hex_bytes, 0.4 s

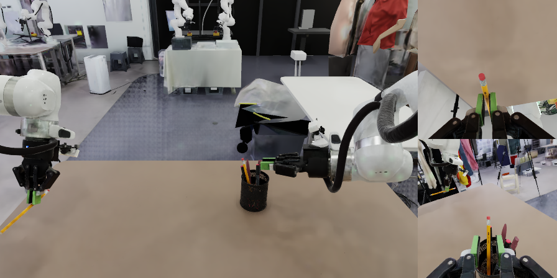R 160 443 703, -94 17 30, 33 19 93, 22. L -482 505 627, -9 89 -45, 97 -1 -22, 6. Camera 593, 0 46 89, 100 1 0

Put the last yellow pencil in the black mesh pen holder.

8937E56547E67EE7FC2E9804A0562E7F8887828FE7
